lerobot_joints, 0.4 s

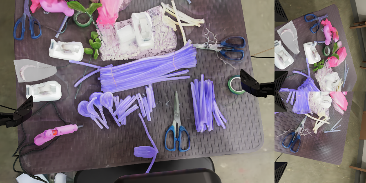R joints 22 -21 -29 -156 -6 84 43, 371 -321 149, 67 25 -70, 34 -94 -1, 106. L joints 29 32 36 -141 17 59 -49, 371 326 134, 63 -40 -67, -53 -85 2, 105. Camera 155 23 1055, 18 -2 -98, -10 -99 0
{"right_j1.pos": 21.5, "right_j2.pos": -20.9, "right_j3.pos": -28.5, "right_j4.pos": -156.2, "right_j5.pos": -5.7, "right_j6.pos": 84.3, "right_j7.pos": 43.0, "right_grip.pos": 98, "left_j1.pos": 29.3, "left_j2.pos": 32.0, "left_j3.pos": 36.0, "left_j4.pos": -140.8, "left_j5.pos": 16.5, "left_j6.pos": 59.4, "left_j7.pos": -48.9, "left_grip.pos": 97}

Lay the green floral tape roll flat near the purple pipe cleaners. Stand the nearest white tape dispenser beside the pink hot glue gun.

{"right_j1.pos": 19.6, "right_j2.pos": -32.3, "right_j3.pos": -29.8, "right_j4.pos": -151.4, "right_j5.pos": -31.5, "right_j6.pos": 89.4, "right_j7.pos": 24.7, "right_grip.pos": 80, "left_j1.pos": 27.6, "left_j2.pos": 43.9, "left_j3.pos": 31.4, "left_j4.pos": -133.0, "left_j5.pos": 16.5, "left_j6.pos": 52.9, "left_j7.pos": -56.3, "left_grip.pos": 73}
